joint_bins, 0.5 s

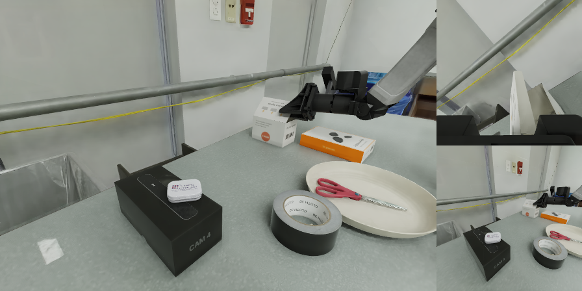R joints -19 129 67 57 -19 37, 570 -107 118, 100 1 -9, -4 -78 -62, 21. Camera 280 565 317, 59 -69 -42, -76 -65 0

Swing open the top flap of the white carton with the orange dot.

128 127 128 127 127 128 28
